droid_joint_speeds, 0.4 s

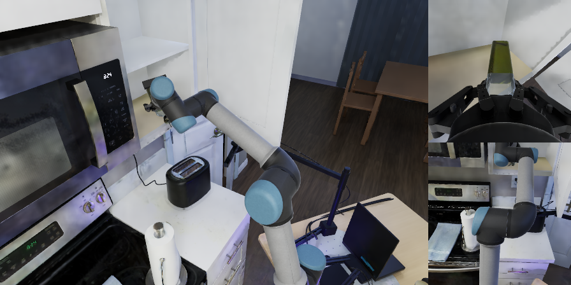R joints -236 -70 47 -111 -119 14, 597 412 584, 78 -7 -62, 4 -99 16, 54. Camera -483 565 1121, 78 -28 -56, -34 -94 0

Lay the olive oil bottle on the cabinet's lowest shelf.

[-0.10, 0.43, -0.63, 0.13, 0.24, 0.40, 0.84]
